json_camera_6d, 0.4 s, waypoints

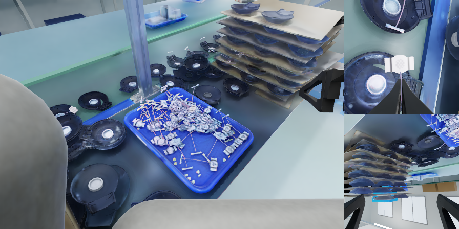R 301 -43 329, -5 -11 99, -100 0 -5, 89. L -509 31 523, 53 45 72, 75 15 -64, 1. Base. Camera 466, 0 -70 -72
{"right": {"position": [0.301, -0.043, 0.329], "rotation": [-0.009, 0.994, 0.112, -0.999, -0.003, -0.051], "gripper": 0.089}, "left": {"position": [-0.509, 0.031, 0.523], "rotation": [0.403, -0.879, 0.257, 0.749, 0.155, -0.644], "gripper": 0.001}, "base": [0.000, 0.000, 0.000]}

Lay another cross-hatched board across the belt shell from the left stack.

{"right": {"position": [0.301, -0.043, 0.329], "rotation": [-0.009, 0.994, 0.112, -0.999, -0.003, -0.051], "gripper": 0.089}, "left": {"position": [-0.509, 0.031, 0.523], "rotation": [0.403, -0.879, 0.256, 0.749, 0.156, -0.644], "gripper": 0.000}, "base": [-0.012, 0.013, 0.000]}
